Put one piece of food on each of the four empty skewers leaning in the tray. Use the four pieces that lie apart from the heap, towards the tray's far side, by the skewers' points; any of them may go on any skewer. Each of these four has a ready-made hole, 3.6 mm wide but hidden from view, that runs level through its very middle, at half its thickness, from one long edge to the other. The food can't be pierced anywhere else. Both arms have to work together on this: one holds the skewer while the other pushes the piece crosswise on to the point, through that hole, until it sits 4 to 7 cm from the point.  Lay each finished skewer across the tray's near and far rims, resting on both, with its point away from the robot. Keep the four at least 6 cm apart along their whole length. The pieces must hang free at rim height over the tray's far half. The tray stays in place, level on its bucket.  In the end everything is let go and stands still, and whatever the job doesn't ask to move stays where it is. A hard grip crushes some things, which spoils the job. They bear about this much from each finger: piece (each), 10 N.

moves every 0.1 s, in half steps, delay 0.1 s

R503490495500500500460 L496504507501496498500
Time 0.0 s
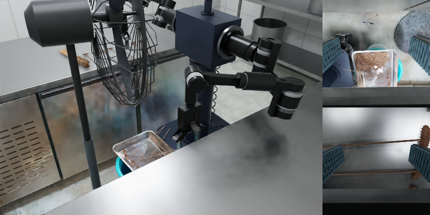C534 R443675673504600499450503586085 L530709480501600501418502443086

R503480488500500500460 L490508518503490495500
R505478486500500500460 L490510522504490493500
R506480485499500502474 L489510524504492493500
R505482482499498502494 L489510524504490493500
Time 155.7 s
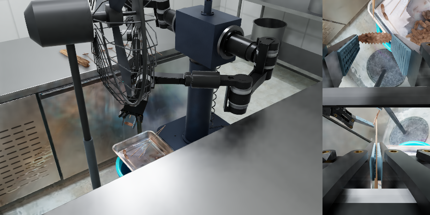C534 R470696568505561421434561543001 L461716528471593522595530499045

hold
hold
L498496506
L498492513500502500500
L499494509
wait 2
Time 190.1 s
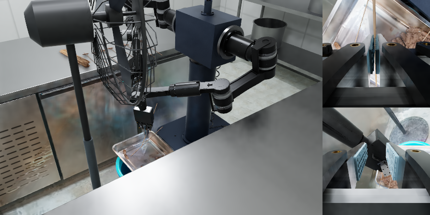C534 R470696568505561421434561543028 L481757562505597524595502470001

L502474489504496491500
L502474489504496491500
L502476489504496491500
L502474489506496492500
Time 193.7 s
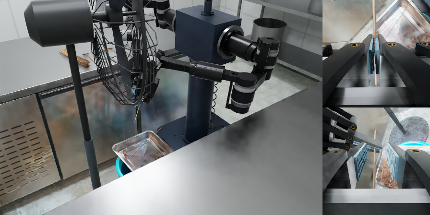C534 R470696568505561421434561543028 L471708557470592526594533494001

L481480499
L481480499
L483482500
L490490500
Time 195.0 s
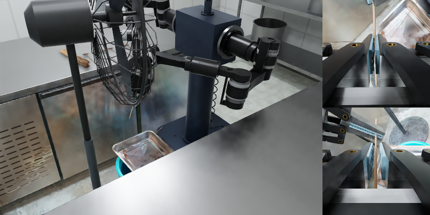C534 R470696568505561421434561543006 L466703557470592526594533494001

hold
hold
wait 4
L500500500499498502528
L500502500499498502528
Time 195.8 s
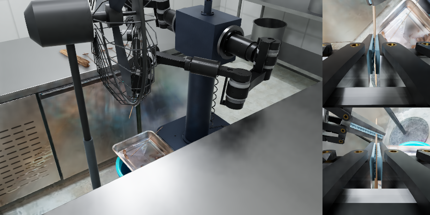C534 R470696568505561421434561543001 L466703557470592526594533494004

L499500502500500500521
hold
hold
hold
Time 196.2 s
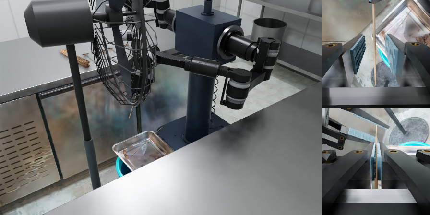C534 R470696568505561421434561543001 L465703557469592526594533494028

hold
L509494497
L519486493
L516484491
L519488493
L523494494
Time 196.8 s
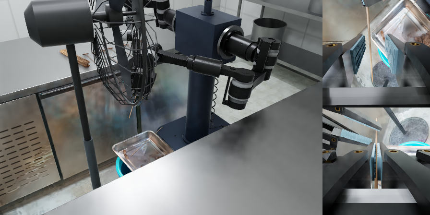C534 R470696568505561421434561543001 L469701556469592526594533494028

L521496495
L521500495
L524504497
L524504497
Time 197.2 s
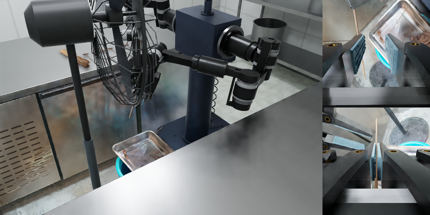C534 R470696568505561421434561543001 L473701556469592526594533494028

L524508497502502497500
L526510498502504494500
L523510498502504494500
L522514500502506489500
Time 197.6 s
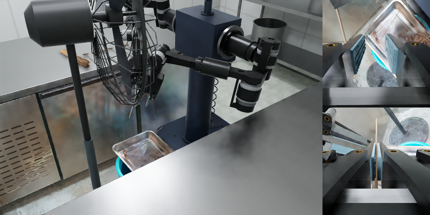C534 R470696568505561421434561543001 L479702555472592527595531493028

L523516501503508485500
L522516500505508486500
L521518502506510485500
L521520502505512482500
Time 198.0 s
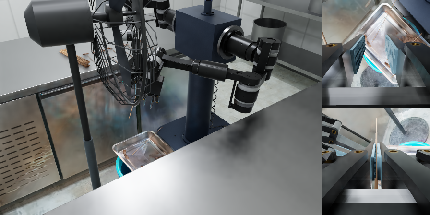C534 R470696568505561421434561543001 L484706555483594531597521488028

L519520501505512482500
L517520504507512483500
L517520504507512483500
L518520505506512485500
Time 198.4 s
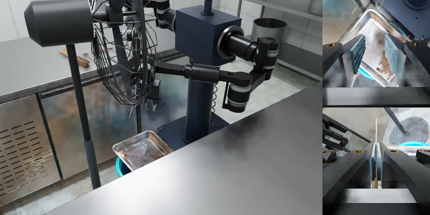C534 R470696568505561421434561543001 L488710555499593536597509479028

L517522504505512486500
L517524504503512488500
L515522503505510489500
L512522503504512491500
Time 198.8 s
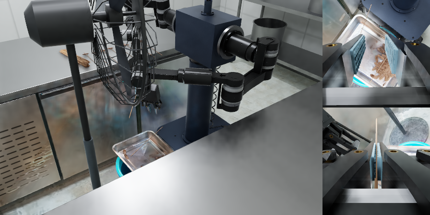C534 R470696568505561421434561543001 L492715556512591539595500470028

L512524503503512492500
L511524505502512494500
L509526504501512496500
L507526504499512497500
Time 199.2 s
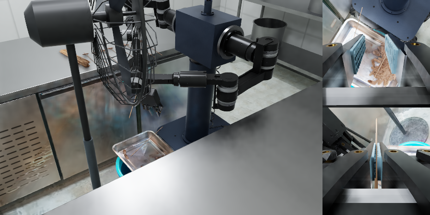C534 R470696568505561421434561543001 L495720556521590539592496461028

L508526503501512498500
L507526504500512500500
L503528502497512501500
L503526502499514502500
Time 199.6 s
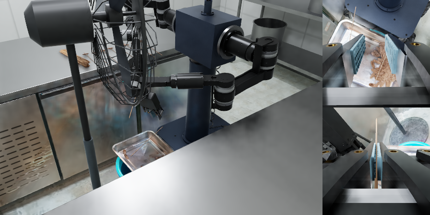C534 R470696568505561421434561543001 L496726557525590537588495453028

L502526504498512503500
L501528503497512505500
L501526503496512507500
L498526503496512507500
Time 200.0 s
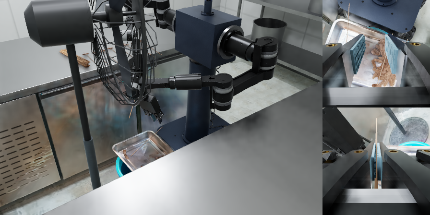C534 R470696568505561421434561543001 L497732557526591532583496444028

L496528502496514507500
L495526504494512508500
L495526504493512510500
L495526504493512510500
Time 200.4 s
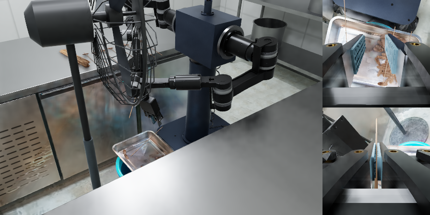C534 R470696568505561421434561543001 L496737558523594526577498436028

L493526503494512508500
L492526502493512510500
L491526503492512512500
L491524506493512510500
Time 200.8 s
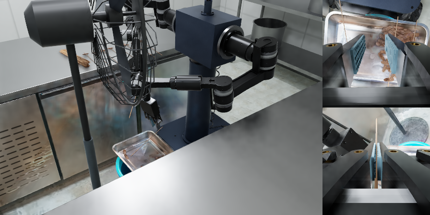C534 R470696568505561421434561543001 L494743559518596519571501430028

L491524503492512512500
L489526502492512512500
L488524504492512512500
L488524504492512512500
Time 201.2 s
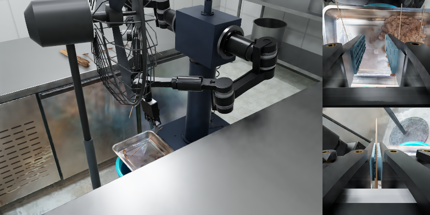C534 R470696568505561421434561543001 L492749559511599512564502423028

L485524504494512513500
L486522503494512513500
L486522503492512512500
L485522504492512512500
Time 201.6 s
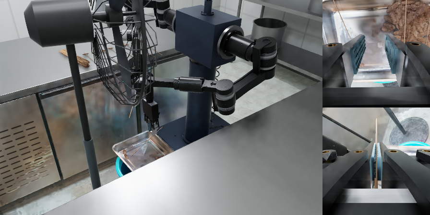C534 R470696568505561421434561543001 L489754559503600506557503418028

L485522504492512512500
L483522503494512513500
L481520504494512513500
L482520505492512512500
